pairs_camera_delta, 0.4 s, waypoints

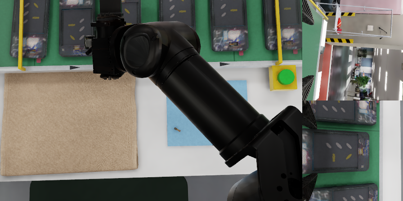R -65 -142 790, 1 -23 97, 100 -2 -2, 86. L -548 -64 701, -11 -98 15, 99 -12 -9, 95. Camera 840, -3 -12 -99

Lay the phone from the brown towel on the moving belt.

R: position x=+8 y=-29 z=+14 rotation rx=+0.1 ry=+0.0 rz=-0.2 grip=-15 | L: grip=+1
